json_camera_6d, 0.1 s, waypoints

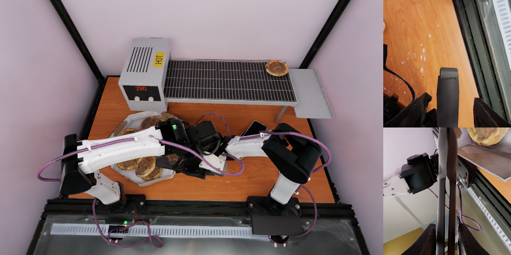R -57 159 757, -84 55 3, 41 59 70, 17. L 44 149 682, 37 57 73, -30 82 -49, 43. Camera 851, -2 -52 -85
{"right": {"position": [-0.057, 0.159, 0.757], "rotation": [-0.366, -0.595, 0.716, 0.406, 0.590, 0.698], "gripper": 0.017}, "left": {"position": [0.044, 0.149, 0.682], "rotation": [0.877, 0.040, -0.479, -0.304, 0.819, -0.488], "gripper": 0.043}}

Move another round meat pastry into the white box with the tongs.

{"right": {"position": [-0.057, 0.157, 0.756], "rotation": [-0.364, -0.602, 0.710, 0.402, 0.587, 0.703], "gripper": 0.012}, "left": {"position": [0.044, 0.148, 0.682], "rotation": [0.875, 0.040, -0.483, -0.303, 0.822, -0.483], "gripper": 0.038}}
